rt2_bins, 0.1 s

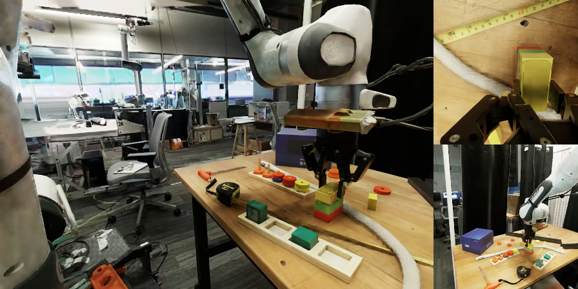R 528 -141 60, 0 0 -100, 6 100 0, 32. Camera 61 -307 261, 64 74 -21, 75 -66 -3

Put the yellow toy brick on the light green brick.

0 128 128 127 128 128 128 255
